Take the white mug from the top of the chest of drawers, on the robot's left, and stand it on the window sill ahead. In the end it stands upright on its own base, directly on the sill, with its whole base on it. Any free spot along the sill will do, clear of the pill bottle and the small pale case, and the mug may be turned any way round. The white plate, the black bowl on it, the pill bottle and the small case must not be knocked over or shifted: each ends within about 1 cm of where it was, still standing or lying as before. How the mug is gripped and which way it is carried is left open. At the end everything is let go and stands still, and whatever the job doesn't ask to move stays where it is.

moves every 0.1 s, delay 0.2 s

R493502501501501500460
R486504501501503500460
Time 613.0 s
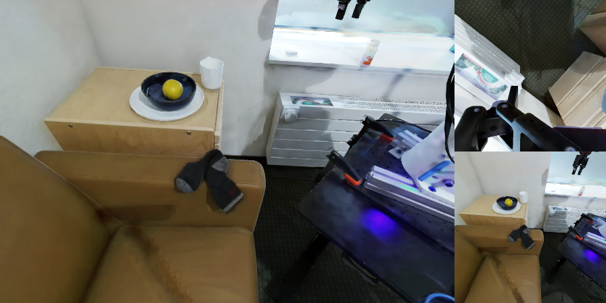C546 R594547439499600490420493440084e639435344

R471509503503506501460
R457513505504509501473
R439519506506513502487
R427524506507515502500
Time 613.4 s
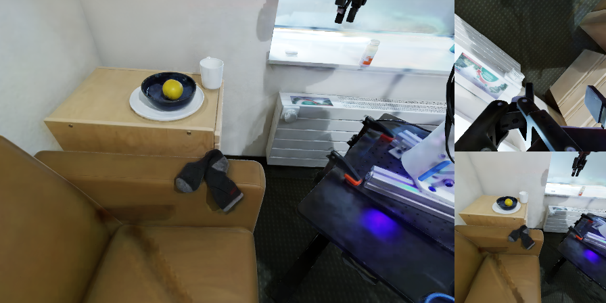C546 R589548440498600492418494443043e637435345

R419526508507517502500
R416527509507518503500
R414527512507518503500
R414526514508518503500
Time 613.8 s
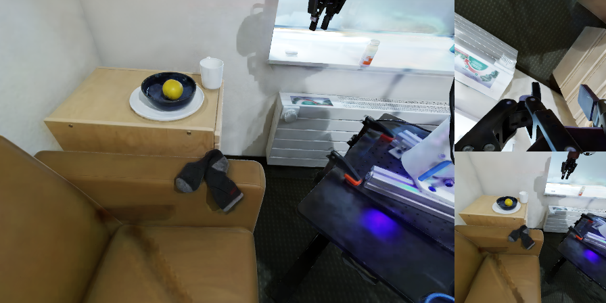C546 R569555440496600501410497456042e629436350

R414526515508518503500
R414526515508518502500
R415526516508518502500
R415525517509518502500
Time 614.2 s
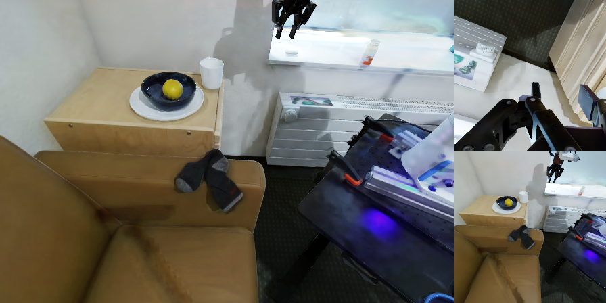C546 R544563442494599509404497472042e616440359

R420524517509517502500
R425522517508515502500
R435519516507513501500
R444516518507512501500
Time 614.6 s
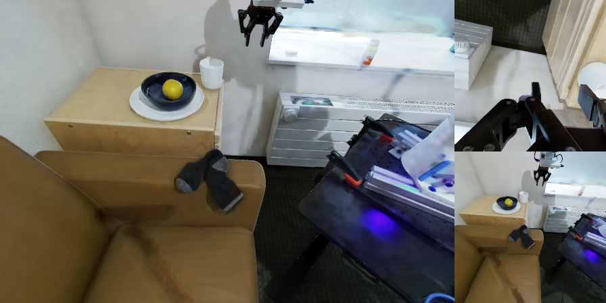C546 R521570443495598517401497489042e603447365

R455512517507510501500
R463509515506508501500
R473505513505506500500
R480501511504505500500
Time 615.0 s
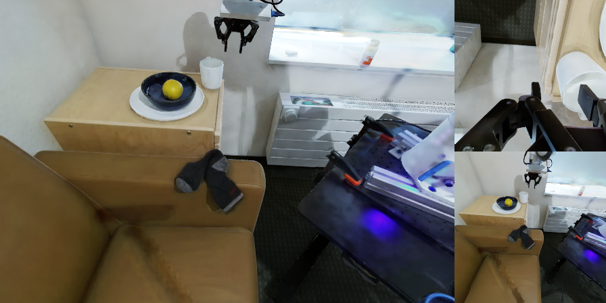C546 R507576445495597522400496498042e592454368

R488499510504503500500
R493497508503502499500
R497496507502502499500
R497496506
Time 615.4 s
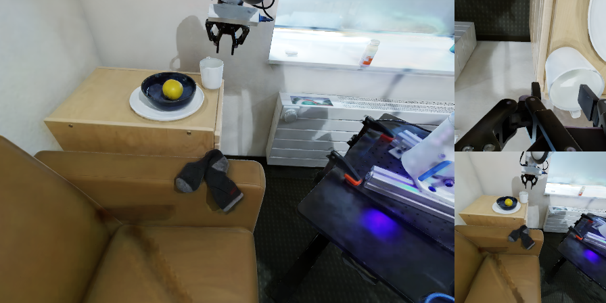C546 R503577446495597524400495501042e588457369

R498497505
R498497504
R498498503
R499499502
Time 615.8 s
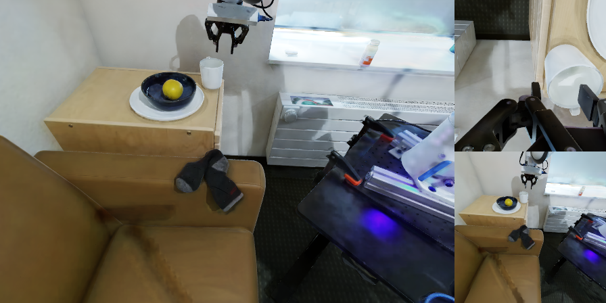C546 R503576447495597525400495502042e588457369

hold
hold
hold
hold
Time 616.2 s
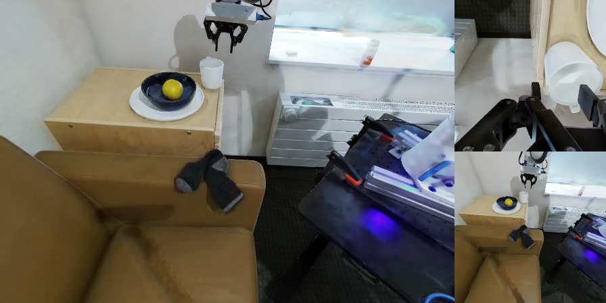C546 R502576448496597526400496503042e587457369

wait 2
R499502505
R499505510
R498511518
R497517525
R496529529
R495538531
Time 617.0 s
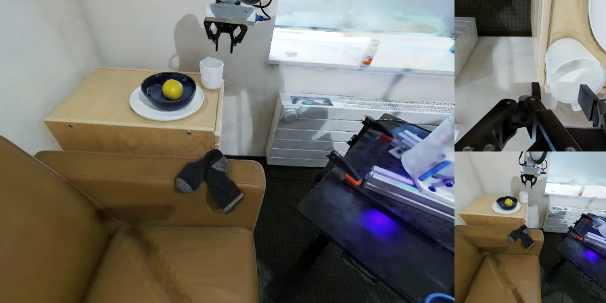C546 R502578451497596526400496504042e586460371

R495545525
R493547518500498502500
R492543511500498503500
R492537507500498503500
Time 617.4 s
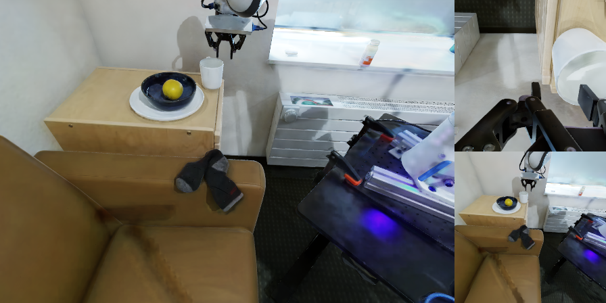C546 R503589458500596527400498505042e582467375

R493528505499498503500
R495521504499499503500
R495513504499499504500
R496509504500499504500
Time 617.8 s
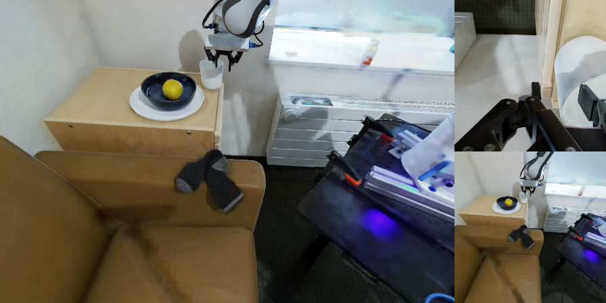C546 R502599458500596527400499503042e578473378

R497504504499499504460
R497502503499500503460
R497501503499500503460
R497500503499500503472
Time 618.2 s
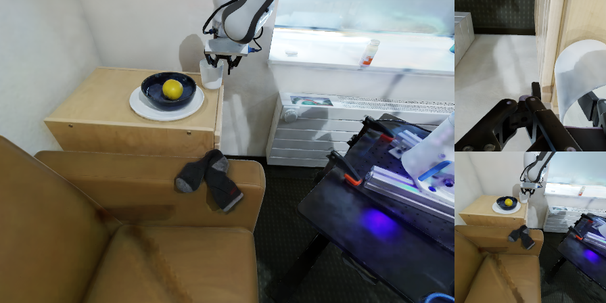C546 R502602459499596527400498503028e577475378

R498501502499500503486
R499502501499500503493
R499502501499500503493
R499502501499499502493
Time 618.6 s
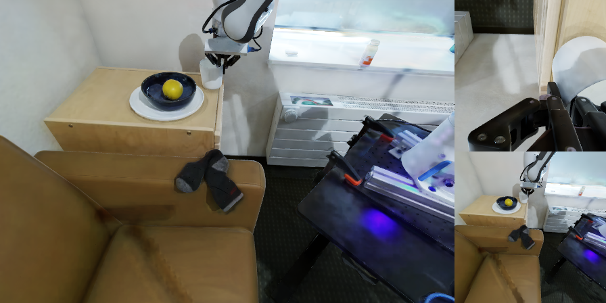C546 R501601459499596527400498503007e577475378

R500502500
R500502498
R500502498
R500501497
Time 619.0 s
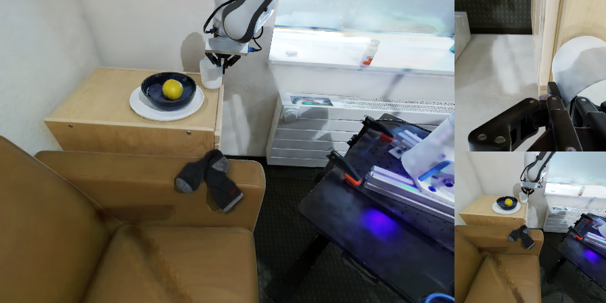C546 R501601460497596527400496503007e577475379

R500496497
R500490497
R500479497
R500468497
R500463497
R501458497
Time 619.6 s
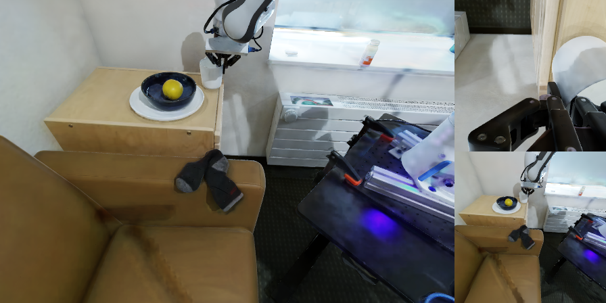C546 R501601460496596527400496502007e577475379

R502462495
R504469494
R505476494
R506481493
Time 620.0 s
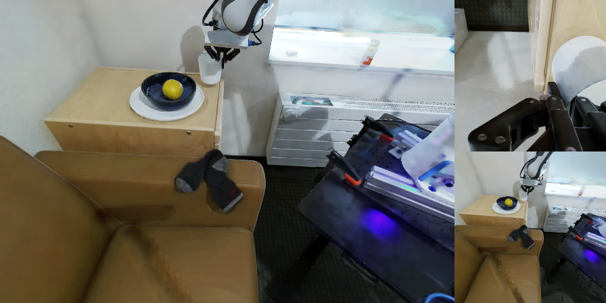C546 R500595461495596527400495502007e578473378

R506483493
R505482494
R504482495
R503485496
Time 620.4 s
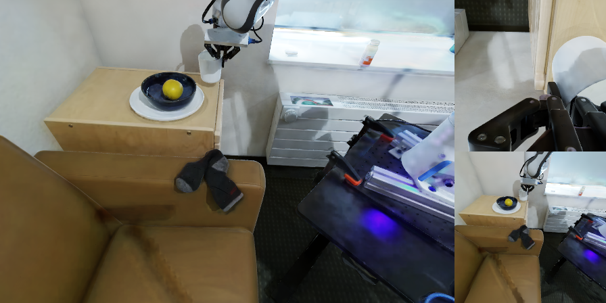C546 R500594461496596527400495502007e579471378

R503491497
R502498498
R500504499
R499506501
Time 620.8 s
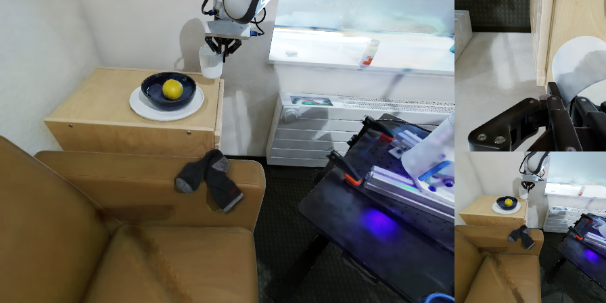C546 R501589459497596526400496502007e581468377

R497505502
R496503503
R496502503
R496502503
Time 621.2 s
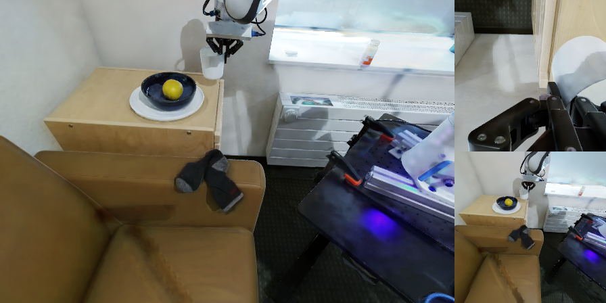C546 R502590459497597526400496502007e581468376

R496502503
R496502503
R496502504
R496502504
R497502504
R498501503
R499500502
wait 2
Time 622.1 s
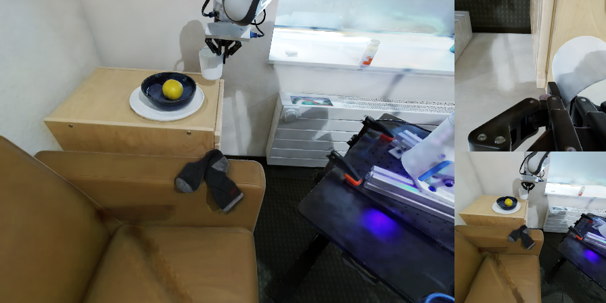C546 R501591459497596526400496502007e580469377

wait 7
R508498501
R515497504
R528495508
R539492509
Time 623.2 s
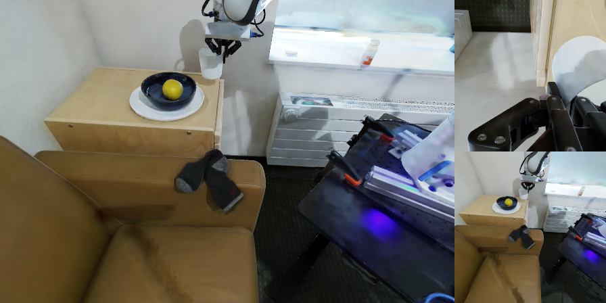C546 R501590460497596527400496503007e581469377

R555488510
R567483510
R580479508
R587477506
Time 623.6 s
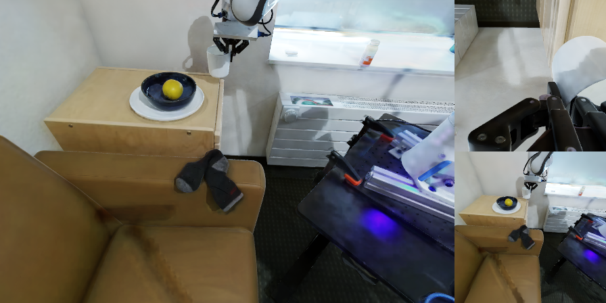C546 R512590467498596528400497504007e584466378

R591477502498498501493
R592477499498498502493
R591478497498498502493
R590479496499498502493
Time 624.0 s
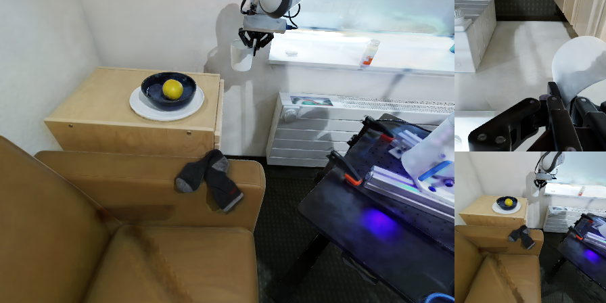C546 R537586473498596527400497505007e595458379

R588480496
R587481497
R585482499499497501493
R584482502499497501493
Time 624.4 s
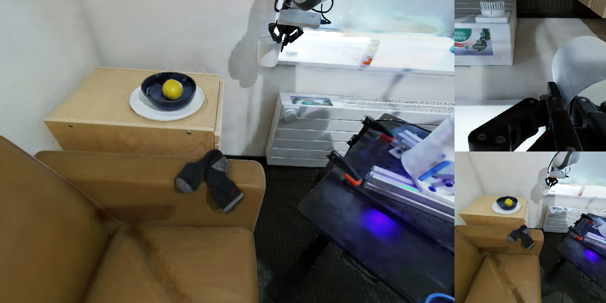C546 R564582477498596527400496505007e607451379

R582483507500497501493
R579484511500497501493
R574486519500497502493
R570488525500497502493
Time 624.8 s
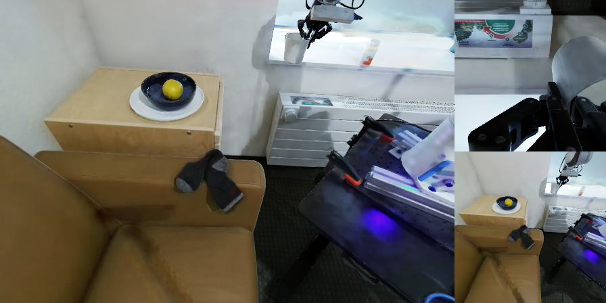C546 R591579482498597526400497505007e617448379

R562491536500497502493
R556493547
R544500556
R534508562
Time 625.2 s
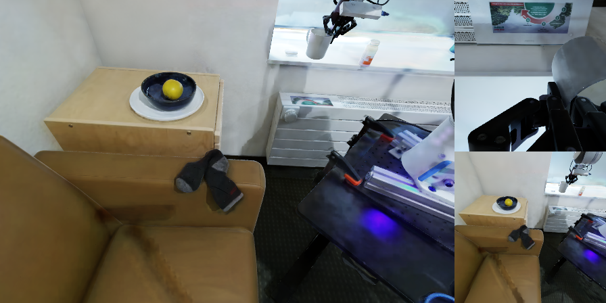C546 R614576492497596527400496505007e624448382

R521515563
R513520562498498501493
R505522555498498501493
R502522549498498502493
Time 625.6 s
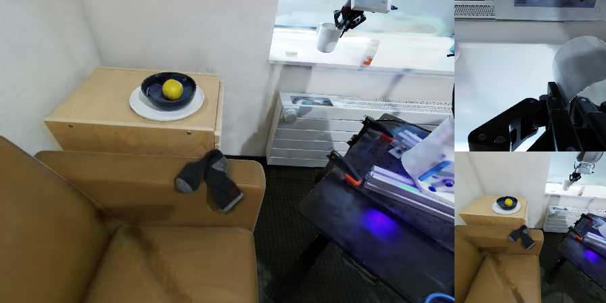C546 R625577508498596527400496505007e627455391

R499521539499497502493
R498519531499497502493
R498516521499498502493
R497513514498498502493
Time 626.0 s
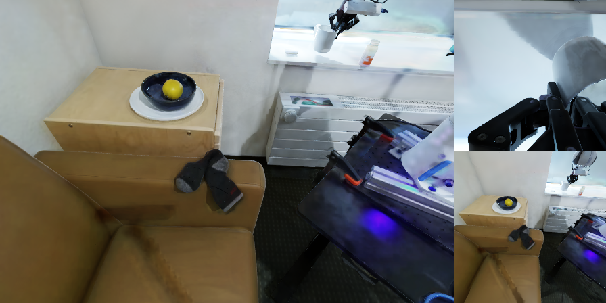C546 R626583520498596527400497504007e626464400

R496508508498498503493
R496503504498498503493
R497501502498498503493
R497500501498498502493
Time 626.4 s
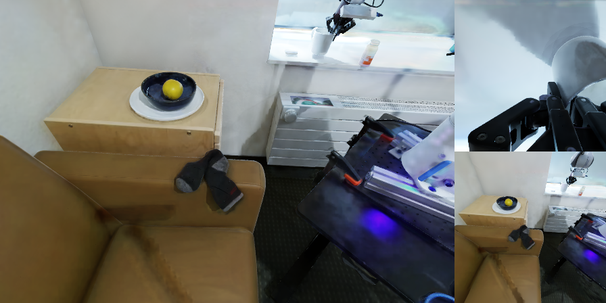C546 R626587524498596527400497505007e626468404

R497500500498498502493
R497500500498498502493
hold
hold
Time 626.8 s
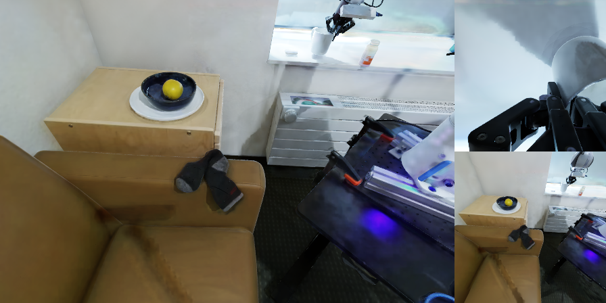C546 R626586524497596526400496504007e627468404

hold
hold
hold
hold
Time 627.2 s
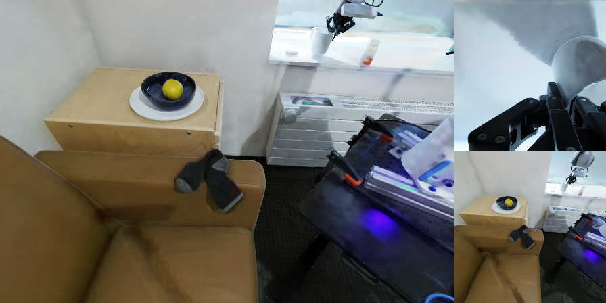C546 R626586524496597526400495503007e628468404

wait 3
R501502500
R501506500
R501508500
R501510500
R500510501
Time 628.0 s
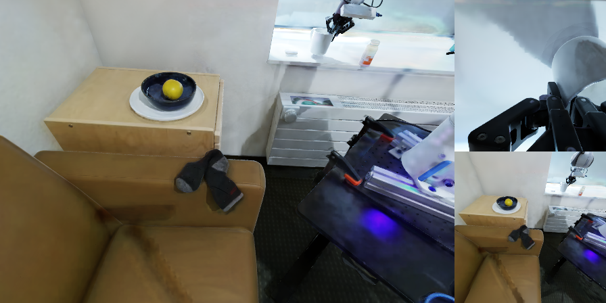C546 R625588524496597525400495503007e628469405

R500509502
R500509503
R500509503
R500509503
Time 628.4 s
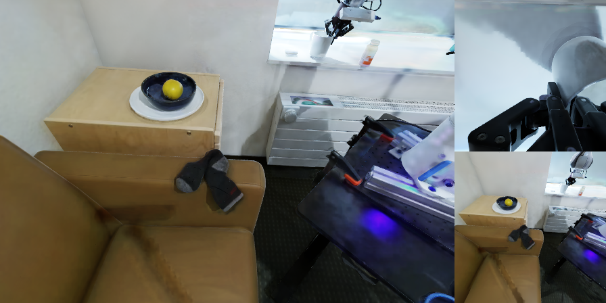C546 R626590523496597524400495503007e628470406

R500512503
R500515503
R500517502
R500500500500500500493
hold
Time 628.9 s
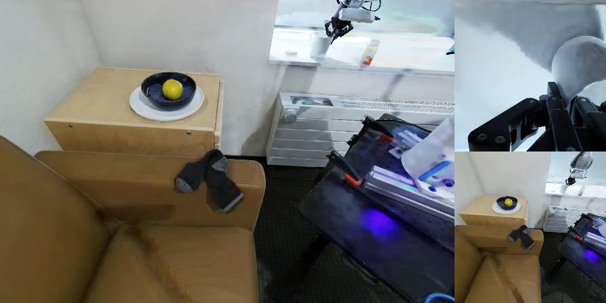C546 R625590523496597524400495503007e628470406

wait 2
R500500500500500500535
R500500500500500500535
R500500500500500500535
R500502498500500500525
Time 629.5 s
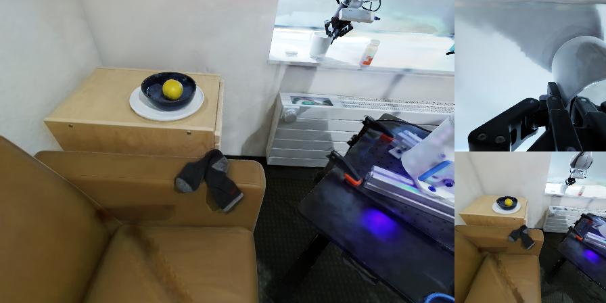C546 R625590524496597525400495503017e628470406

R500503497499500500513
R500504496
R501504497
R501503498
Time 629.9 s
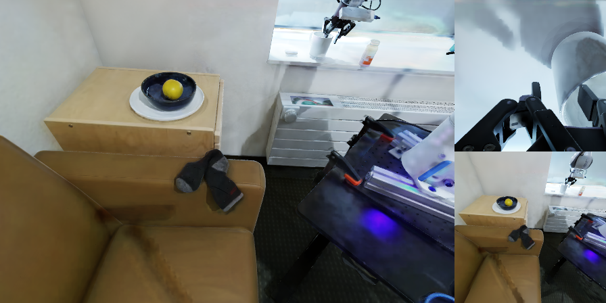C546 R625590524496597525400495503042e628470406

R501503498
R501502498
hold
hold
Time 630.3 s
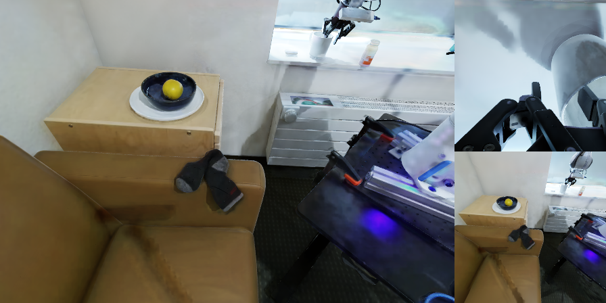C546 R625590524496597524400495503042e628470406

hold
R501492499
R501484499
R500470495
R500457491
R500445480
R500438468
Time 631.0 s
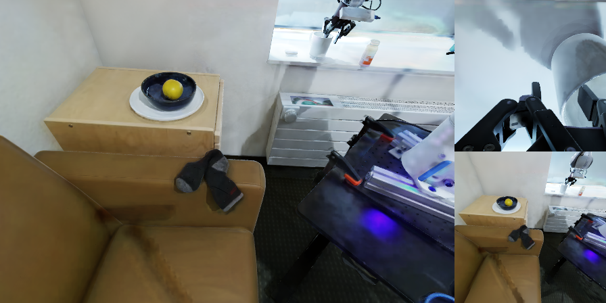C546 R625587524496597525400495503042e628468404

R499445458
R499453453
R499468455
R500478459
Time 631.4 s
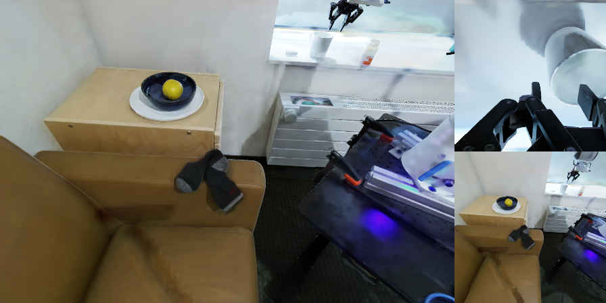C546 R625572519495597526400494502042e628460397

R501487470
R502492480
R503494489
R503494493
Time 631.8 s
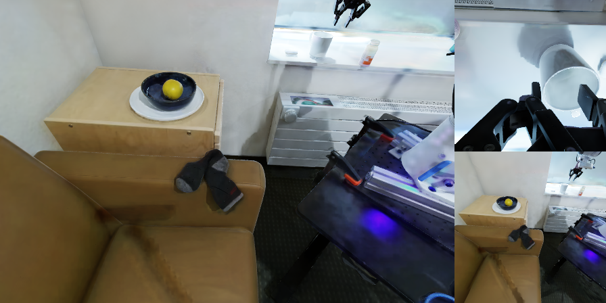C546 R624568510494597524400493502042e629453390

R503494495
R502493496
R502493496
R501494497
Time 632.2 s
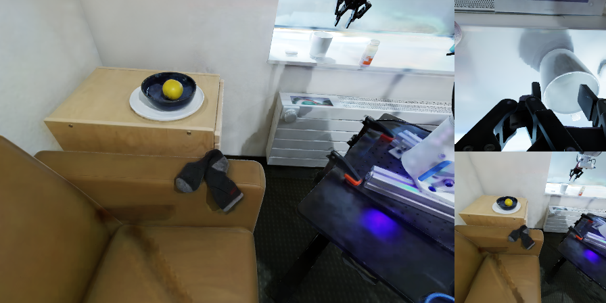C546 R625568509495597524400494502042e629452389

R500496498
R500499499
hold
R501502501
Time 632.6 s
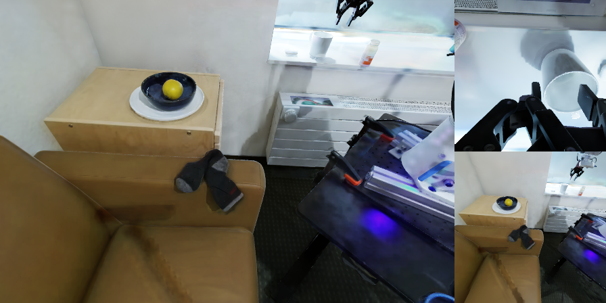C546 R625566508496597524400495502042e628451387

R501502502
R500501502
R500501502
R500501502
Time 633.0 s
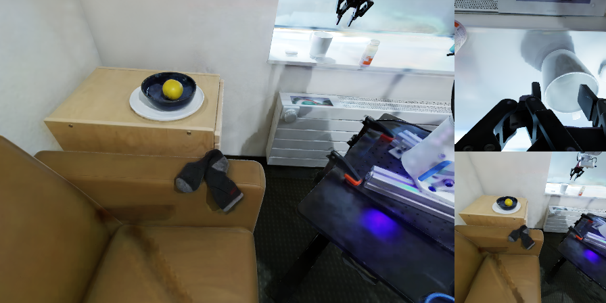C546 R625566508496597524400495503042e628451387

R500501502
R500501502
R500501502
R500501502
R500501502
R500501502
R500501502
R500501502
R500501502
R500501502
R500501502
R500501502
R500501502
R500501502
R500501502
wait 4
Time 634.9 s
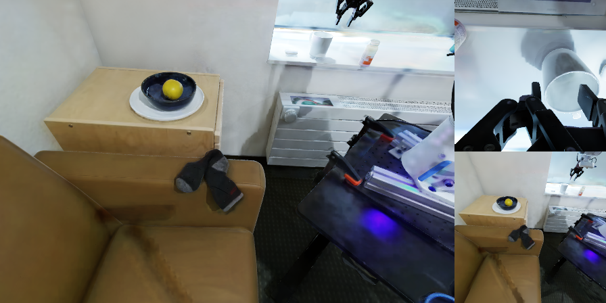C546 R625567509496597524400495503042e628451388

done
